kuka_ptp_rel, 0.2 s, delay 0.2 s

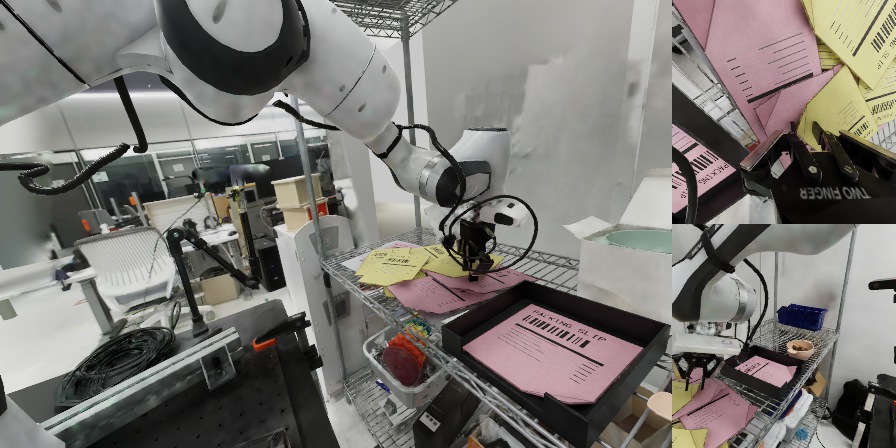R joints 7 67 1 -64 17 138 23, 785 137 33, 12 23 -97, 46 85 26, 35. Camera 308 -266 342, 32 92 -23, 92 -36 -16

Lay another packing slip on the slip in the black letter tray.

GRIP(0.3)
